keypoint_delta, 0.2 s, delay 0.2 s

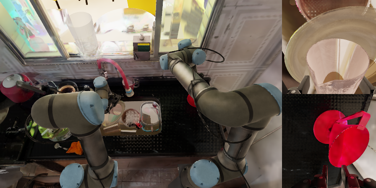R 327 900 630, 35 87 -34, 94 -31 16, 29. L -236 1087 591, 8 100 -4, -45 0 -89, 88. Camera 1179, -2 84 55, 100 2 0

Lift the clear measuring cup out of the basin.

R500500500504498501496501499 L501505499517500535481500464
